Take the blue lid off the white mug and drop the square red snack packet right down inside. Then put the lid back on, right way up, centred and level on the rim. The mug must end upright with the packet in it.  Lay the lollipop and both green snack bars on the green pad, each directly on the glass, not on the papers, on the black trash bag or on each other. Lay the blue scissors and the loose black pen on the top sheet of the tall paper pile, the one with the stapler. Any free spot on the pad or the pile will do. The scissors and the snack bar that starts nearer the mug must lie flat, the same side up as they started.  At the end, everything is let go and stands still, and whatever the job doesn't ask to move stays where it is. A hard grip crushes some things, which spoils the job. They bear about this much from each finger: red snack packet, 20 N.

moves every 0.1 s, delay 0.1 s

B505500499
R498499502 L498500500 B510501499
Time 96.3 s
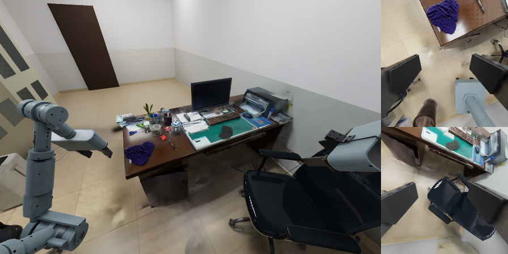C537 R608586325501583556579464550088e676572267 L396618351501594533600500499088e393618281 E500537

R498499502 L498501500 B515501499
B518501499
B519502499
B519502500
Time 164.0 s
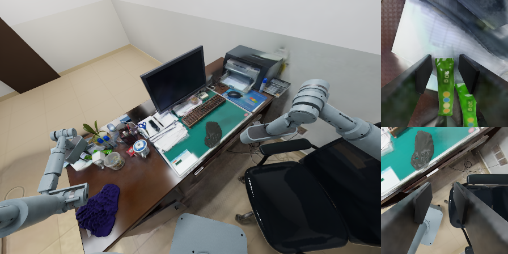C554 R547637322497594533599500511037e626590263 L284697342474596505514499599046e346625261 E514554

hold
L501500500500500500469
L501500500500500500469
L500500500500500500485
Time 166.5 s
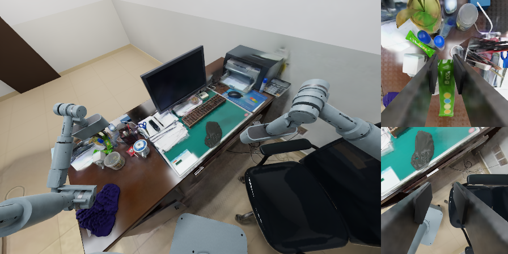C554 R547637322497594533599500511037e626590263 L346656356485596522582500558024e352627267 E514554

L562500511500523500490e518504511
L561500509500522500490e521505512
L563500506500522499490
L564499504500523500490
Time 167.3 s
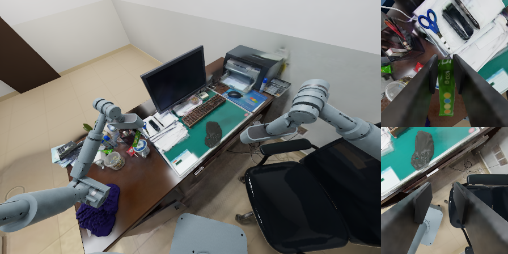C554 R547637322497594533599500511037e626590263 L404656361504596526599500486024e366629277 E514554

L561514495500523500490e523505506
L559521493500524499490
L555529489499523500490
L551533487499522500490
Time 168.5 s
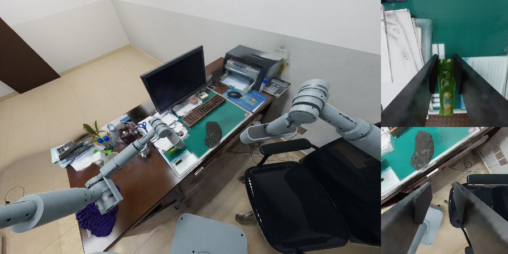C554 R547637322497594533599500511037e626590263 L459690352522596516559500419024e381632279 E514554

L500509499
L500502499
hold
hold
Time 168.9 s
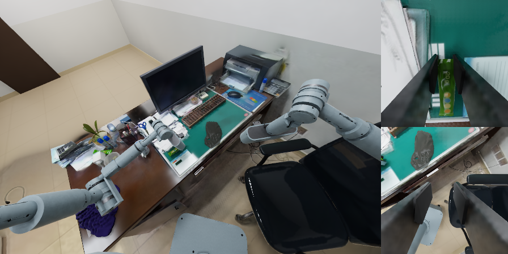C554 R547637322497594533599500511037e626590263 L458693352521596516559500420024e381632278 E514554

L500500500500500500514
L500500500500500500514
L500500500500500500505
hold
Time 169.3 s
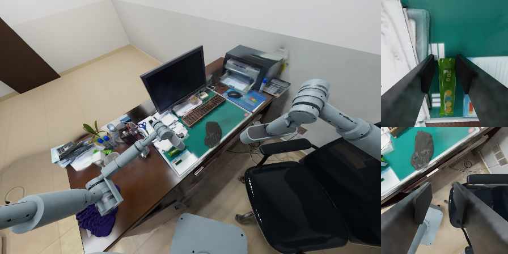C554 R547637322497594533599500511037e626590263 L458693352521596516559500419037e381632278 E514554

hold
hold
L499485500
L499470500
L488457502500496500520
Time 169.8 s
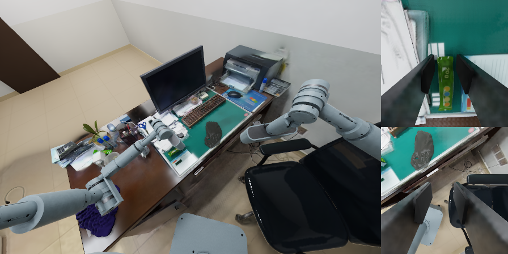C554 R547637322497594533599500511037e626590263 L458689351521597515559500419037e381632278 E514554

L476449505499492500520
L463455508499482500505
L453463508498472500500
L448466508497471500500
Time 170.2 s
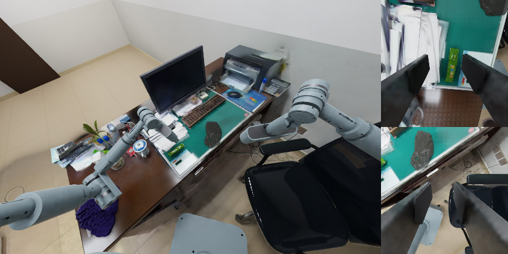C554 R547637322497594533599500511037e626590263 L443668353516597517578498438057e378630281 E514554

L445468508497472500500
L442475506498472500500
L440480503498471500500e496502495
L438488501497472499500e496503491
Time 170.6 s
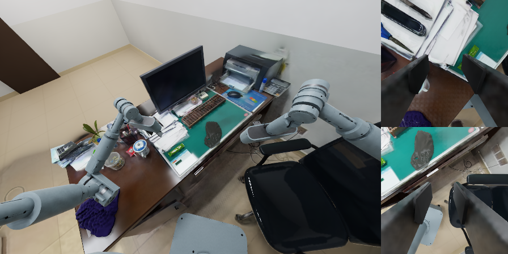C554 R547637322497594533599500511037e626590263 L420658356509598518596496472057e375629280 E514554

L438494499497472498500
L436498497497472499500
L435500496497472499500
L436500495498472498500
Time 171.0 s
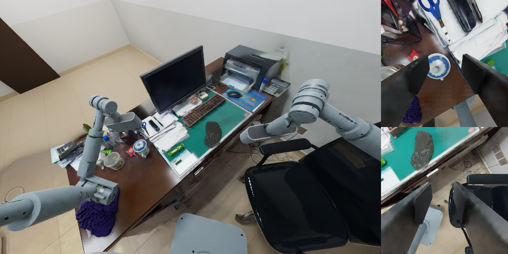C554 R547637322497594533599500511037e626590263 L393655355504599516599494515057e371630276 E514554

L436500494498472498500
L437500492498472498500
L437500491498472497500e496499497
L437500491498473497500e496497500
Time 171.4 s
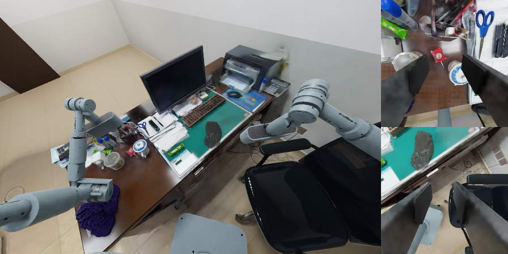C554 R547637322497594533599500511037e626590263 L361656351501599512580492559057e366630273 E514554

L437501492499472497500
L436502494499472497500
L436503495499472497500
L435504497500472497500
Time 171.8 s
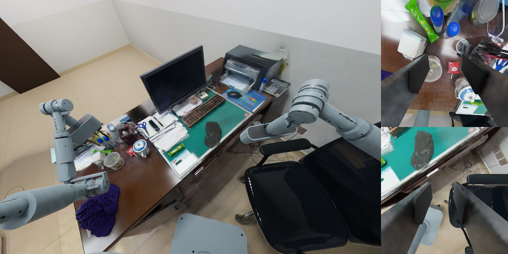C554 R547637322497594533599500511037e626590263 L334657348500599510548491587057e361627274 E514554

L436506498501472497500
L445511498500471497500
L453516498500471497500
L466527499500484498500
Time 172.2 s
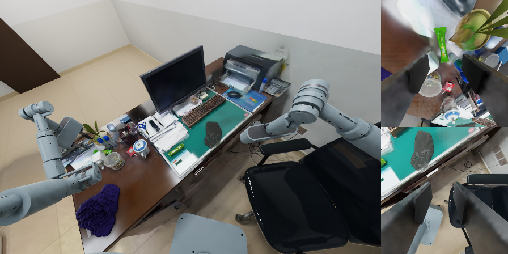C554 R547637322497594533599500511037e626590263 L311661348500599511510489599057e356623276 E514554

L478537498
L489534499
L497531498
L500516499
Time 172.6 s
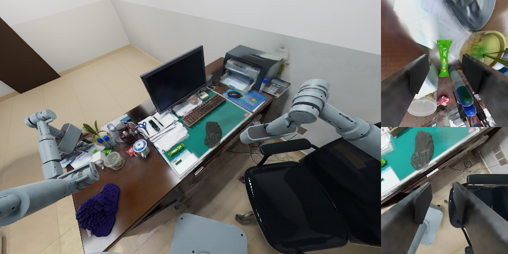C554 R547637322497594533599500511037e626590263 L302676348499599511502489599057e355623275 E514554

L501504498
hold
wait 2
L500509502
L501519504
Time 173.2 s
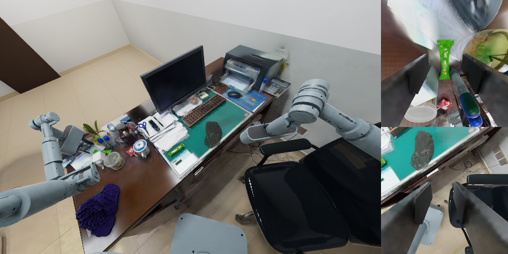C554 R547637322497594533599500511037e626590263 L302678348499599511501489599057e355624274 E514554

L502529504
L502536504500501500500
L502531501
L501525499
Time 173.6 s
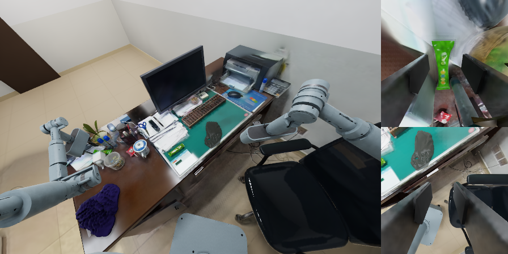C554 R547637322497594533599500511037e626590263 L303690350499599512502488599057e356625273 E514554

L500520499
L501516499
L501508499
hold
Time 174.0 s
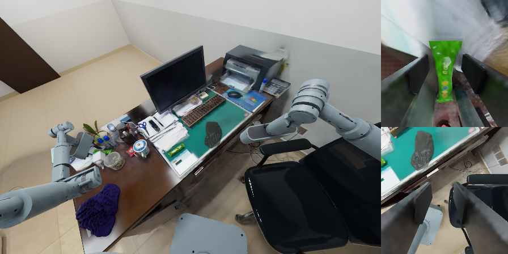C554 R547637322497594533599500511037e626590263 L303698350499599512502488599057e357626272 E514554

hold
hold
L500500500500500500470
L500500500500500500470
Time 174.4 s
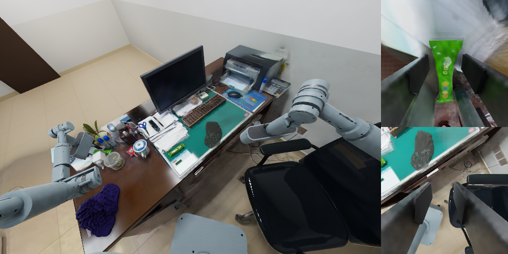C554 R547637322497594533599500511037e626590263 L303698350499599512502488599049e357626272 E514554

L500500500500500500486
L500500500500500500490
L500500500500500500490
L500500500500500500490
L500486500
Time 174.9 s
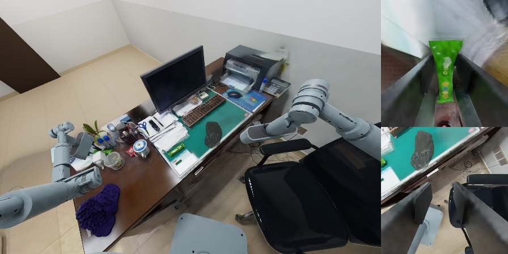C554 R547637322497594533599500511037e626590263 L303698350499599512502488599038e357626272 E514554

L500471500
L499454502
L499441502
L499438502
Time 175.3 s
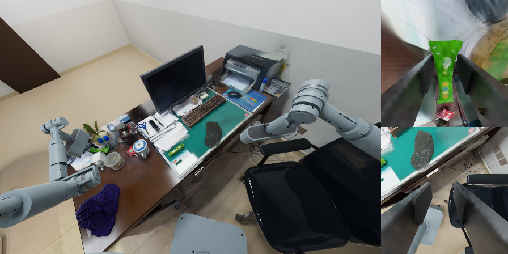C554 R547637322497594533599500511037e626590263 L304681349500599510503490599038e355624274 E514554

L499437503
L502438502
L504438503
L519452503501503500490
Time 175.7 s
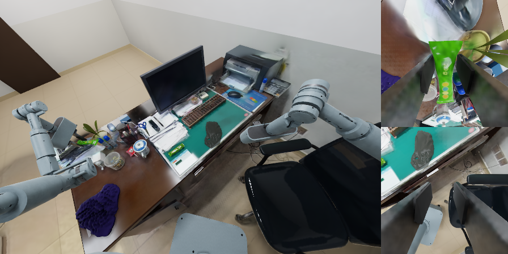C554 R547637322497594533599500511037e626590263 L305655349500599510502490599038e354619280 E514554

L533464504501505500490
L548481504501508500490
L559494505501509500490
L563499505500509500490
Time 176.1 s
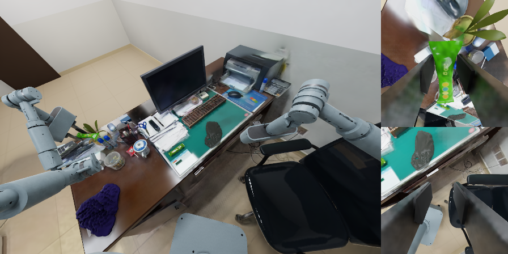C554 R547637322497594533599500511037e626590263 L321644350501599512511488599038e358619284 E514554

L563500504500510500490
L563500504501510500490
L563500504501509500490
L563501504500509500490
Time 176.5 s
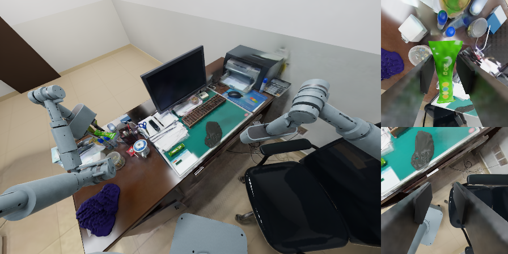C554 R547637322497594533599500511037e626590263 L348644352503599512525488596038e372624284 E514554

L563500504500510500490
L564500503500510499490
L563500503500509499490
L564500503500509500490
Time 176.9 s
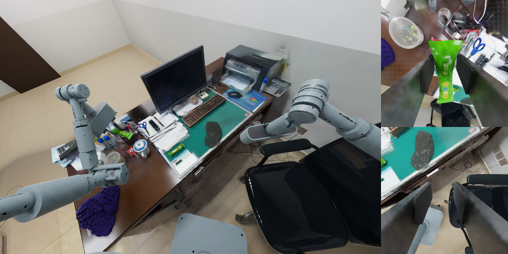C554 R547637322497594533599500511037e626590263 L378645353505599510540489591038e387627285 E514554

L565500503500510500490
L563500503500510500490
L564500503500510500490
L564500503500509500490
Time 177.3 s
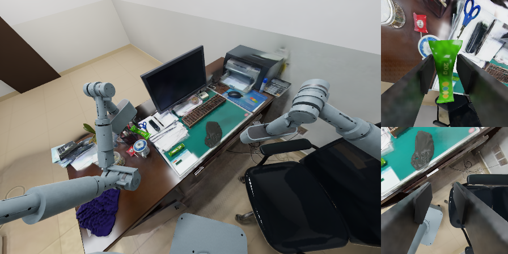C554 R547637322497594533599500511037e626590263 L402645353506599510551489585038e399628285 E514554

L564501503500509499490
L562509503500510499490
L560517502500510500490
L554528501500510500490
